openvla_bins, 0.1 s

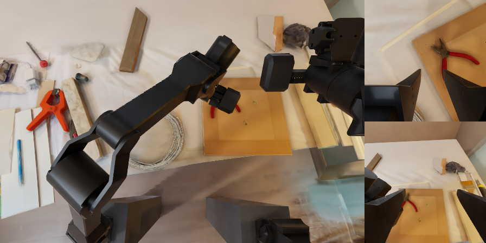R 234 -119 408, 1 -51 86, 100 -1 -1, 86. L 72 -86 612, 19 -2 98, 88 44 -16, 36. Camera 626, 0 -33 -95

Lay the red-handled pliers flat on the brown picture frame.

128 128 128 128 128 128 255 108 127 116 133 127 120 107
